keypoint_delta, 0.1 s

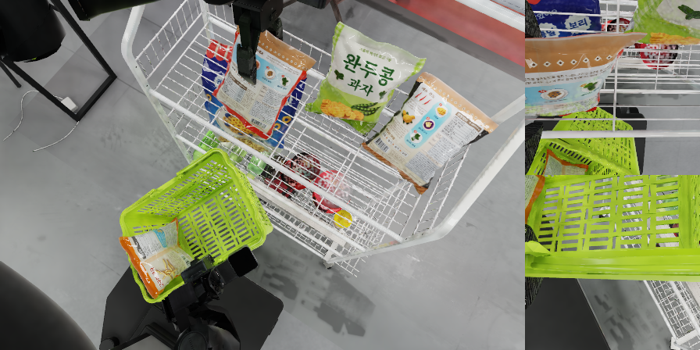R -123 881 21, 1 97 24, 52 20 -83, 7. L 0 610 395, 5 95 -31, -52 -24 -82, 69. Camera 749, 0 96 28, 100 0 0

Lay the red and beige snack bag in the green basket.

R500500500504501495497498506 L497503493499496499489498483
